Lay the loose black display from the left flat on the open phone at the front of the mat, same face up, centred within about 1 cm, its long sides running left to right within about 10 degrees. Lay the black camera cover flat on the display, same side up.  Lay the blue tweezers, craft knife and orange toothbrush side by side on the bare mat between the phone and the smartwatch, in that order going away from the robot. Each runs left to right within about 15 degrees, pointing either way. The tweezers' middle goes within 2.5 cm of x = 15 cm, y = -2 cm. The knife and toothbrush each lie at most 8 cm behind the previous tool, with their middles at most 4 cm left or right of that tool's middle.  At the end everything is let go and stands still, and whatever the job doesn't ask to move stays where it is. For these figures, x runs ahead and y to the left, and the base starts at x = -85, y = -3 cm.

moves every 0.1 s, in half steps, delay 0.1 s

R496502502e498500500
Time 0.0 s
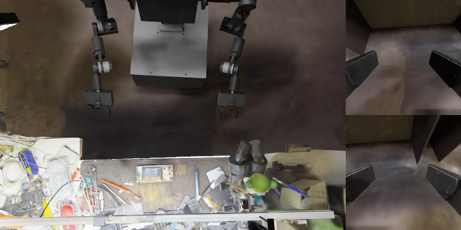C580 R397900320498568426400502505086e395858443 L593907318495565424400501507087e605861444 E500519

R486506505502504496500e490498501 L500496498
R467516514506510492500e478498503 L498496498
R447522523509516489500e468496506
R430526532511520487500e458492508
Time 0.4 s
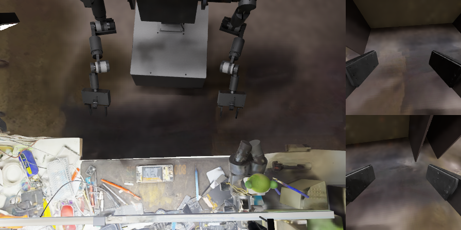C580 R390902322496570429401505511086e392858444 L593907318495565424400501507087e605861444 E500519

R410530541513526483500e446490511
R396528549515532481500e439484513
R381524560517536481500e429478518
R369518569517540479500e423472522
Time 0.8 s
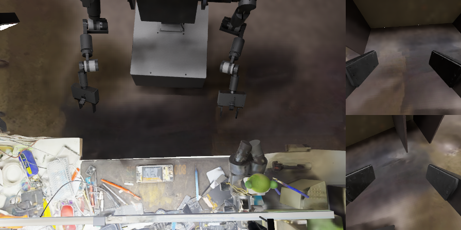C580 R369909332491578438407515533086e380855446 L593907318495565424400501507087e605861444 E500519

R362508577515546477500e419466526
R358494585515550477500e415456528
R359480591515554477500e413446531
R359462593513558477500e416438534
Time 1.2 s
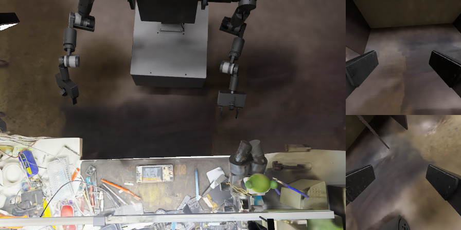C580 R340909350485587453428523566086e362847452 L593907318495565424400501507087e605861444 E500519

R365444597509560478500e418428538
R373426599507562478500e422418542
R385410598505564478500e426408542
R399390593503564478500e434398541
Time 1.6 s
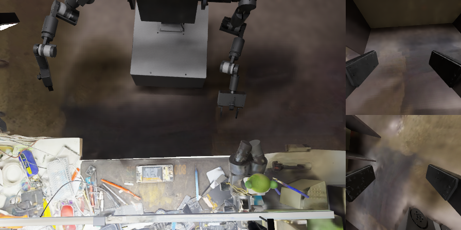C580 R311896371482593467471527592086e346831460 L593907318495565424400501507087e605861444 E500519

R416376588501562478500e444392543
R432364582497562480500e454386542
R452354575497560480500e464380544
R471346568497556480500e476376539
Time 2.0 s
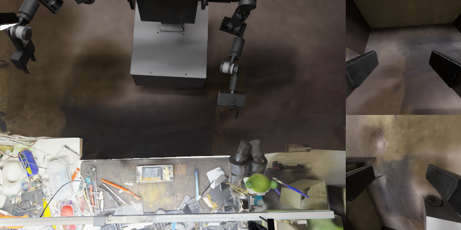C580 R295869390484595475521528594086e334807469 L593907318495565424400501507087e605861444 E500519

R489340559493554482500e490376539
R507336554493552484500e502374540
R528340547495546484500e512376533
R544346538493542484500e524384529
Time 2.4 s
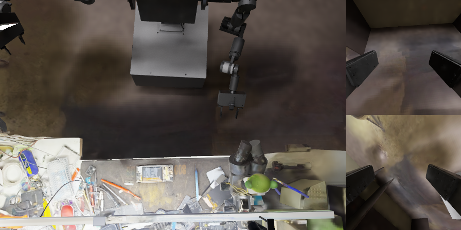C580 R294834402487596477560526575086e333781477 L593907318495565424400501507087e605861444 E500519

R558352533493538486500e533388526
R570356530495536486500e541392524
R581368524497532488500e547398518
R585380522499528490500e553408515
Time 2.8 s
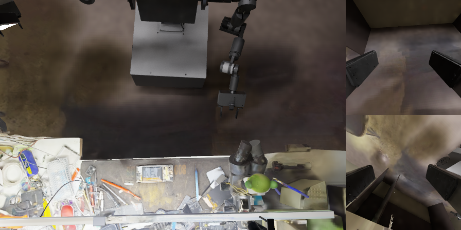C580 R307803410491597476582521553086e340757483 L593907318495565424400501507087e605861444 E500519

R589394519499524490500e555418513
R593406517500522492500e557426513
R593420517502520494500e557436511
R589432515504516494500e554444507
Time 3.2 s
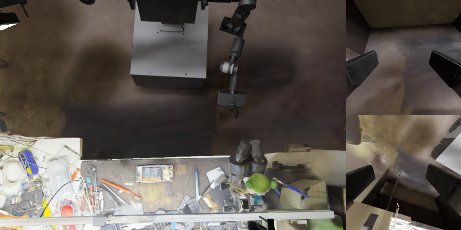C580 R327781414493597477592515537086e352740486 L593907318495565424400501507087e605861444 E500519

R579446514504514496500e550454505
R573456512504512496500e546462506
R561468509502510496500e538472504
R548476508502508498500e532478504
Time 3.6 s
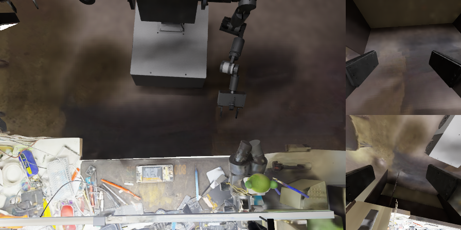C580 R344769417495598481595511528086e362730487 L593907318495565424400501507087e605861444 E500519

R534484506e522484501
R518492503502504500500e512492499
R506498500e504496498
hold
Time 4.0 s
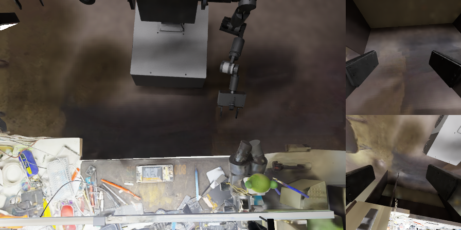C580 R350766418494598482596510525086e366727487 L593907318495565424400501507087e605861444 E500519

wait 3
B504502506
B509503511
B514505515
B517506516
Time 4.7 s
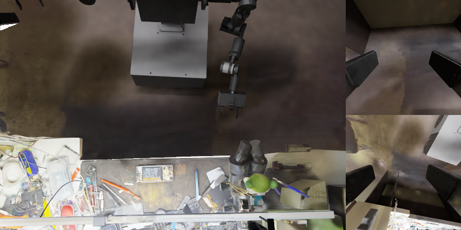C580 R351766417494598482596510525086e367727485 L594907318496565424400501506087e606861444 E500519

B518506517
B518507518
B518507518
B518507518
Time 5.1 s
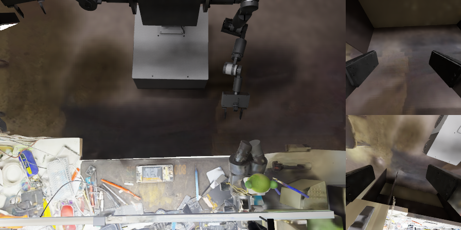C580 R354766407495598482595510528086e368727476 L600907316498565424400501503087e608861443 E500519

B518507518
B518506518
B518506517
B518506517
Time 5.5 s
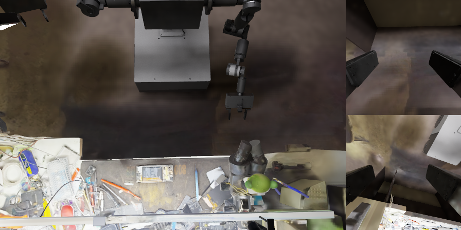C580 R357766397495598482594510532086e369727467 L607907315501565424400501499087e610861442 E500519

B519507518
B519507518
B519507518
B518507518
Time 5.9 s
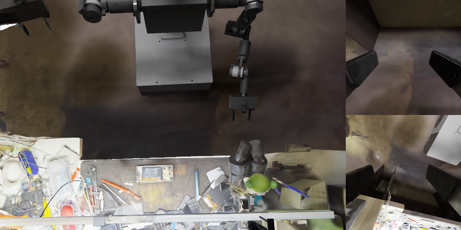C580 R361766387496598482593510535086e370727457 L613907314503565424400501496087e612861440 E500519

B518507518
B518507518
B518506518
B518506518
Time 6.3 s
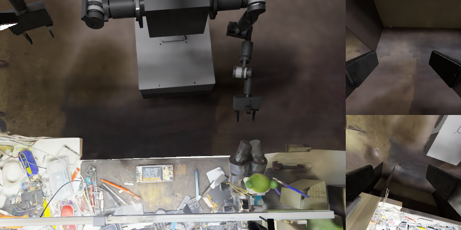C580 R366766378497598481592510538086e372727448 L620907313506565424400501493087e615861439 E500519

B518506518
B518507517
B518507518
B519507518
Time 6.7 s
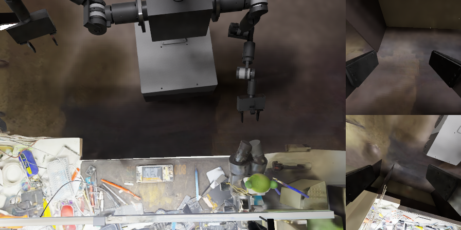C580 R370766368497598481591510541086e374727439 L626907312509565424401501489087e617861438 E500519

B519507518
B519507518
B519507518
B518506518
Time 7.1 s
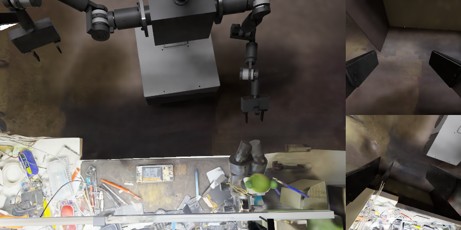C580 R375766359498598481589510544086e377727430 L633907311511565425401501486087e620861438 E500519

B518506517
B518506518
B518506518
B518507518
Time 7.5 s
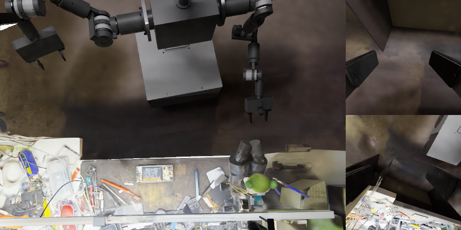C580 R380766350499598481588510547086e380727420 L640907311514565425402501483087e622861437 E500519

B518507518
B518507517
B519507517
B519506517
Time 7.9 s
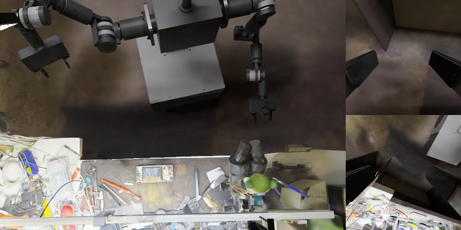C580 R386766341499598481586510550086e383727412 L647907311516565426402501479087e624861436 E500519

B519506518
B519506518
B518507518
B518507518
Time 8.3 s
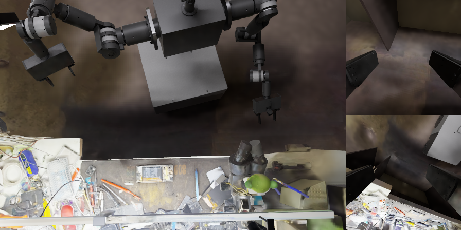C580 R392766332500598481584510553086e387727403 L653907311519565426403501476087e627861435 E500519

B518507518
B518506518
B518506518
B519506518
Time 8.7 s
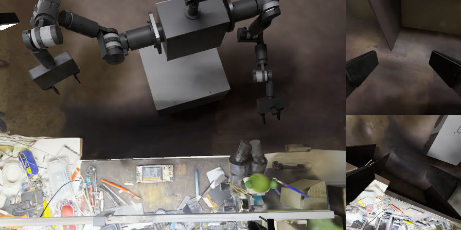C580 R398766324501598481582510556086e390727394 L660907312521565427404501473087e630861435 E500519

B519506518
B519507517
B519507517
B518507518
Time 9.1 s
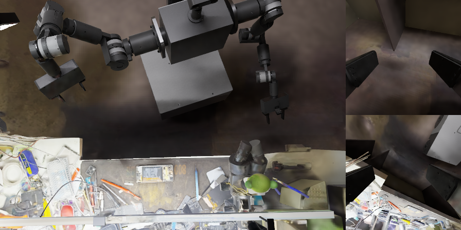C580 R405766315501598481580510559086e394727385 L667907312524565428405501469087e632861434 E500519

B518506518
B518506518
B518506518
B518506518
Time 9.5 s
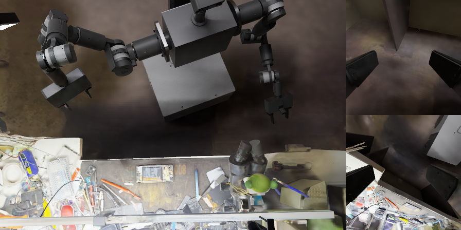C580 R411766307502598481578510561086e399727377 L674907313526565428406501466087e635861434 E500519

B518507518
B519507518
B519507518
B519506517
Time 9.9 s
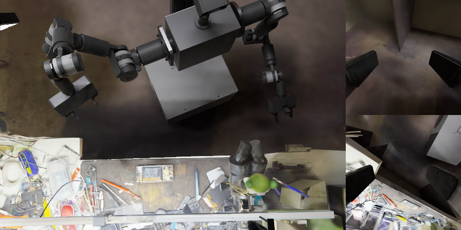C580 R418766299502598481576510564086e403727368 L680907315529565429407501463087e637861434 E500519

B519506517
B518506518
B518506518
B518506518
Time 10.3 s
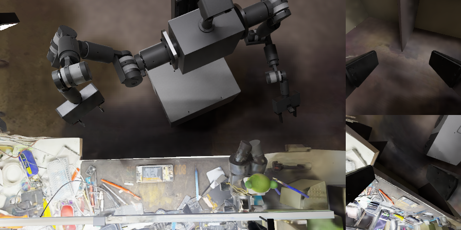C580 R425766292503598481574510566086e408727360 L687907316531565430408501460087e640861433 E500519

B518506518
B519506518
B519507518
B519507518
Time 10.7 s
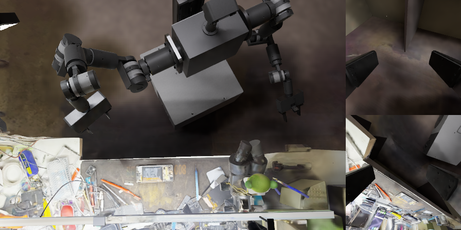C580 R433766284504598482572510569086e413727352 L693907317534565432410501457087e642861433 E500519

B519507518
B518506518
B518506518
B518506517
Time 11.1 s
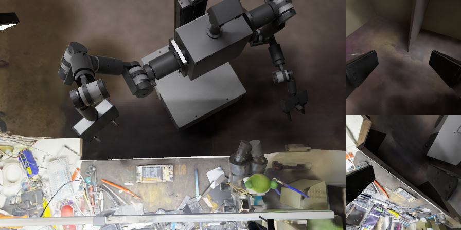C580 R441766277504598482569510571086e419727344 L700907319536565433411501454087e645861433 E500519

B519506517
B519506518
B519506518
B519506518
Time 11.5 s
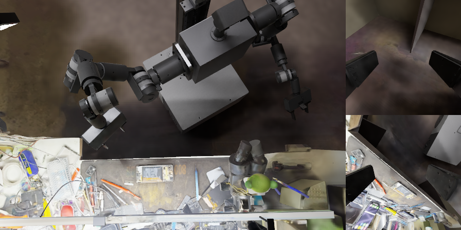C580 R449766270505598482567510574086e425727337 L706907321538565434413501451087e647861433 E500519

B518506518
B518506517
B518507518
B518507518
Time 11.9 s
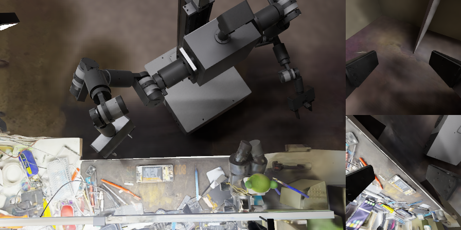C580 R457766264506598482564510576086e431727329 L713907323540565435415501448087e650861433 E500519

B519507518
B519506518
B519506518
B519506518
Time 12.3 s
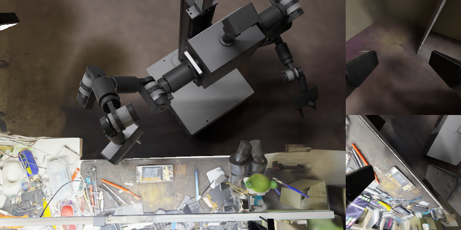C580 R466766258506598482562510578086e437727322 L719907326543565437417501445087e653861434 E500519

B518506517
B514504512
B509503508
hold
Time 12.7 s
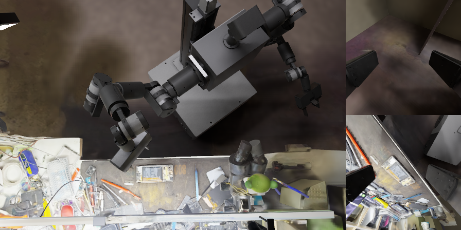C580 R473766252507598482559510580086e443727316 L725907328544565438418501442087e655861434 E500519

hold
hold
hold
hold
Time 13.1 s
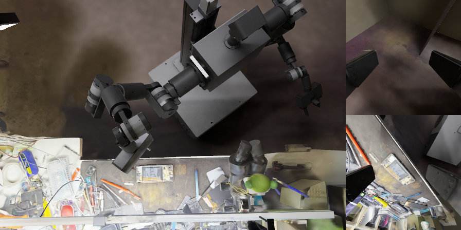C580 R475766251507598482559510580086e444727315 L726907328545565438419501442087e655861434 E497520

E240530
E240530
E283512
E353501
